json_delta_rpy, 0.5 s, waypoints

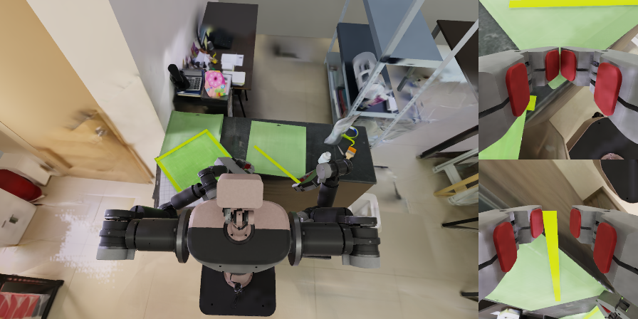R 383 -315 4, 24 22 -95, -68 73 0, 40. L 475 -55 15, 47 -48 -74, -73 -68 -2, 11. Camera -191 1 1250, 50 1 -87, 2 -100 1

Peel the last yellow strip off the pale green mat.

{"right": {"position": {"x": -7.6, "y": 8.3, "z": -2.0}, "rotation": {"roll": -0.2, "pitch": -0.1, "yaw": -2.2}, "grip": 0.37}, "left": {"position": {"x": 0.2, "y": -0.1, "z": 0.2}}}
